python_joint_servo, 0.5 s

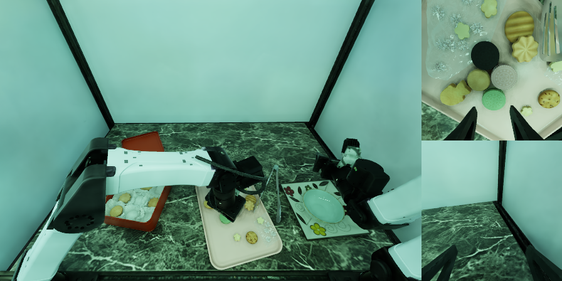R joints 4 89 9 72 15 3, 352 -434 123, 96 -24 -15, -24 -97 -2, 94. L joints -68 133 112 -61 -4 -31, 191 -45 49, 12 -10 -99, -60 -80 1, 48. Camera -87 1 580, 76 1 -65, 0 -100 -1
right.servo_j([0.062, 1.551, 0.157, 1.252, 0.262, 0.048])
right.gripper.move(0.094)
left.servo_j([-1.195, 2.320, 1.947, -1.065, -0.077, -0.543])
left.gripper.move(0.048)

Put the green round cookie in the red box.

left.servo_j([-1.195, 2.355, 1.900, -1.011, -0.064, -0.544])
left.gripper.move(0.047)
